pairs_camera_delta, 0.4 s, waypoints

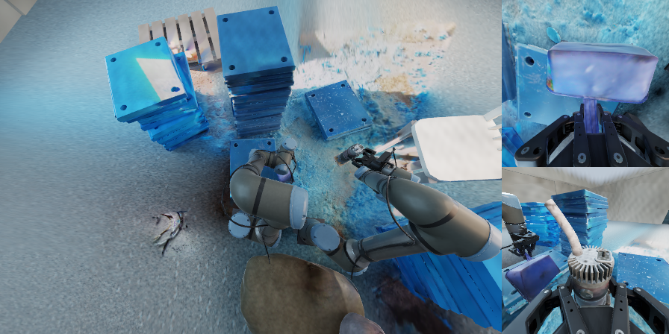R 629 -93 953, -60 -57 56, 75 -64 15, 67. L 157 -17 1098, -14 34 93, 35 90 -28, 28. Camera 1347, -5 -28 -96

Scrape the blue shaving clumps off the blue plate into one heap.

R: position x=+0 y=+0 z=+1 rotation rx=+0.0 ry=-0.2 rz=-0.2 grip=-40 | L: position x=+65 y=+78 z=-37 rotation rx=-1.2 ry=-6.8 rz=-22.9 grip=-28
